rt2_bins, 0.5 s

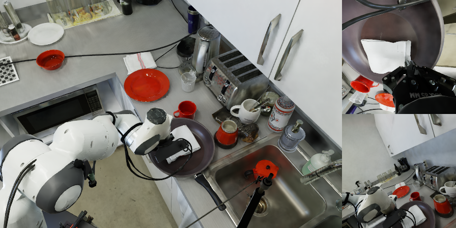R 582 -116 49, 20 6 -98, -80 59 -12, 9. Camera 34 -424 1111, 55 26 -79, 43 -90 0

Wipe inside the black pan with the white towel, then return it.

0 109 103 128 128 128 127 254
